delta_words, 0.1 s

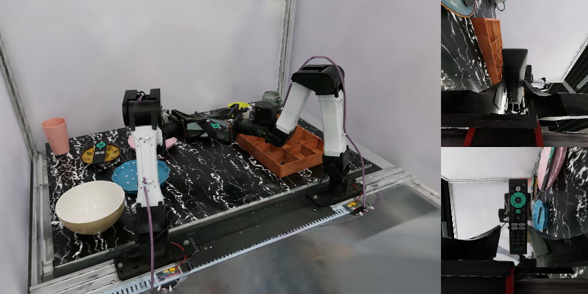R -30 541 1066, -95 -2 32, -1 100 1, 66. L -72 550 1092, 78 0 62, -1 -100 1, 44. Camera 705, 0 51 86, 100 0 0

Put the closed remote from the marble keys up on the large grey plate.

R left 5 down 8 near 1 tipnear 1 cw 1 tipright 1 open 1 L right 0 close 16
